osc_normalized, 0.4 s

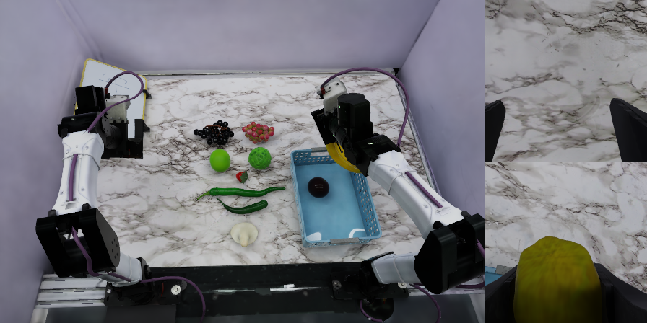R 398 -225 209, 85 4 -52, 25 -90 35, 54. L 333 356 173, 45 -2 -89, -3 -100 1, 89. Camera -145 47 964, 49 -2 -87, -3 -100 0

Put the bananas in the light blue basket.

[-0.314, -0.104, -0.001, -0.009, -0.004, -0.443, 0.70, 0.000, 0.000, 0.000, 0.000, 0.000, 0.000, -1.00]
